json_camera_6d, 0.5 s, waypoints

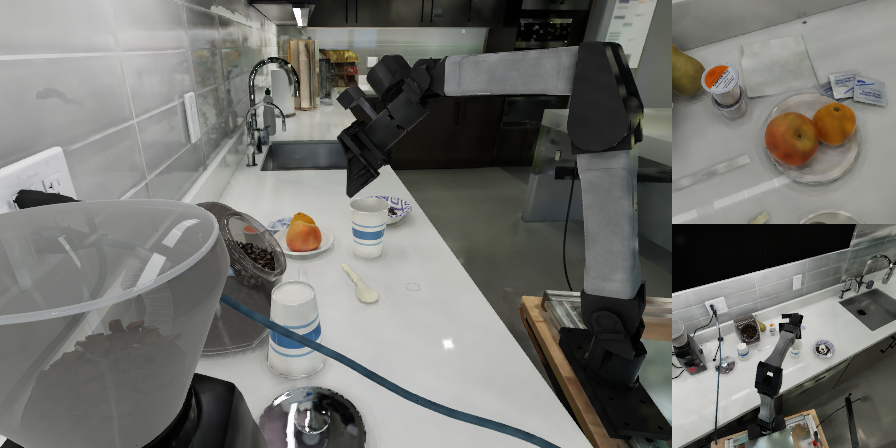R 42 -75 766, -69 57 45, 27 -39 88, 74. Camera 420, 0 -91 -42
{"arm": {"position": [0.042, -0.075, 0.766], "rotation": [-0.677, -0.727, -0.113, 0.267, -0.385, 0.884], "gripper": 0.074}}

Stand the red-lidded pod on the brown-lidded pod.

{"arm": {"position": [0.041, -0.075, 0.765], "rotation": [-0.678, -0.726, -0.117, 0.263, -0.388, 0.883], "gripper": 0.074}}
